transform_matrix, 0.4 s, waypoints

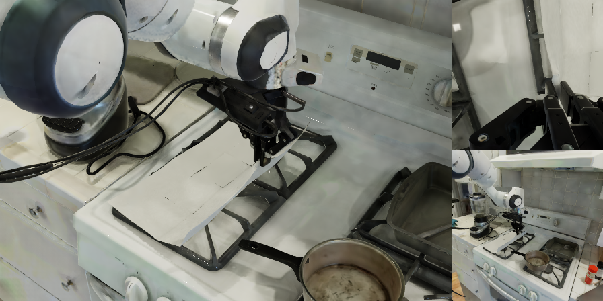R 574 208 139, 0 0 -100, -16 99 0, 8. Camera 66 -388 804, 45 62 -64, 81 -58 0
matrix: -0.987 -0.159 -0.002 0.574 -0.159 0.987 -0.001 0.208 0.002 0.000 -1.000 0.139; gripper: 0.008

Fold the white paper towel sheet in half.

matrix: -0.987 -0.159 -0.003 0.579 -0.159 0.987 -0.004 0.211 0.004 -0.003 -1.000 0.137; gripper: 0.000
